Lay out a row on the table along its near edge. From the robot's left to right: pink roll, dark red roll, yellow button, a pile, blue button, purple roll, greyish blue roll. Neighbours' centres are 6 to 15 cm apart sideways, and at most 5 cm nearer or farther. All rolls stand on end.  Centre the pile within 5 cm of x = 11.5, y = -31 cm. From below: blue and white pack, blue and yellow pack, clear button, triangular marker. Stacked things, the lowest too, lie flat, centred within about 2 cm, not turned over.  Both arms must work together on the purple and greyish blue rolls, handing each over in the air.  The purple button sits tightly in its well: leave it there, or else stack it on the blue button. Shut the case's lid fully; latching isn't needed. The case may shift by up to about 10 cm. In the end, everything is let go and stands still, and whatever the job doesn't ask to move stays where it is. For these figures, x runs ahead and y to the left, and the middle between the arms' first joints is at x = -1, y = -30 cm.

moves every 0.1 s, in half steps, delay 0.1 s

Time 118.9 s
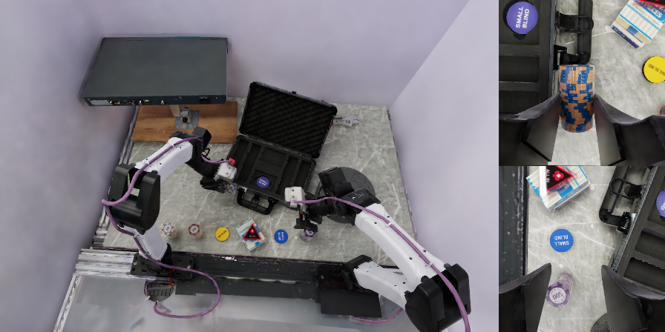C563 R540710310428569499501503600062 L494713337578559478472501404040

L619424483492470442490
L604434492496472448490
R492472505499496512500 L594432499500474450490
R485444511496492526500 L590426501506476449490
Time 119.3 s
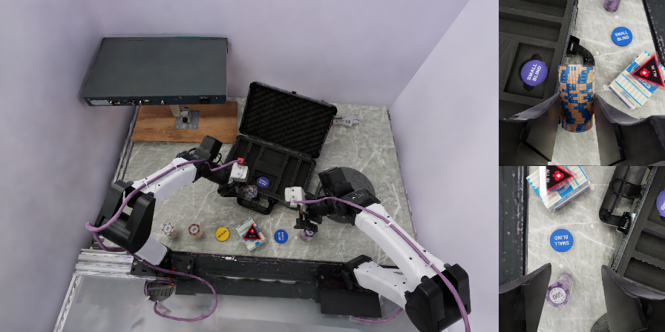C563 R540710310428569499502504600062 L507710332589543485485497401040

R479404536497494542500 L587420503510478447490
R471366560500494556500 L585418504512478447490
R464356577506496558500 L580420502514476449490
R460364577508496556500 L577424504516474451490
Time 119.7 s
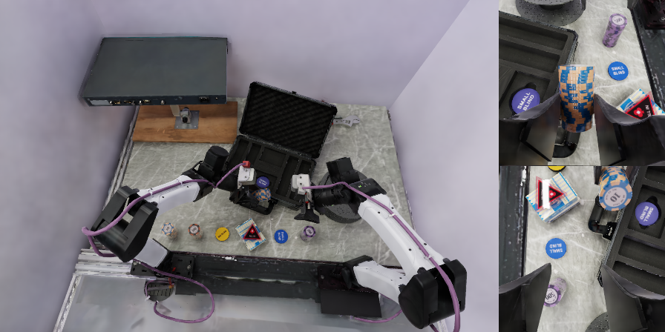C563 R539698320417556501504504600062 L516707327595530488489494401040

R457418545505494538500 L564444501515478461490
R457462521504494524500 L552464500512482471490
R468480504501496516500 L533472510510484477490
R476484500501496512500 L519472517513484481490
